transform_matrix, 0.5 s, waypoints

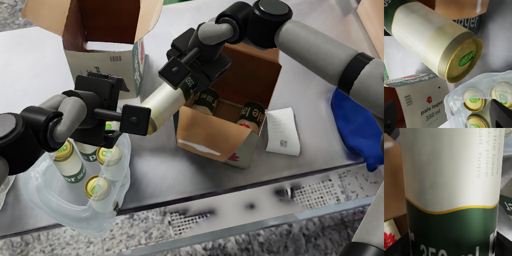R 481 -57 300, -7 36 -93, 78 60 17, 56. L 403 78 373, 32 -49 -81, -78 34 -52, 70. Camera -8 40 1100, 43 -10 -90, -22 -98 0
right matrix: -0.619 0.782 -0.070 0.481 0.716 0.599 0.360 -0.057 0.323 0.173 -0.930 0.300; gripper: 0.056
left matrix: -0.533 -0.784 0.318 0.403 -0.800 0.344 -0.492 0.078 0.276 -0.516 -0.811 0.373; gripper: 0.070

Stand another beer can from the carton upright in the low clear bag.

right matrix: -0.535 0.840 -0.095 0.478 0.714 0.509 0.481 -0.051 0.452 0.190 -0.871 0.311; gripper: 0.042
left matrix: -0.493 -0.769 0.408 0.398 -0.794 0.204 -0.573 0.067 0.357 -0.606 -0.711 0.407; gripper: 0.073
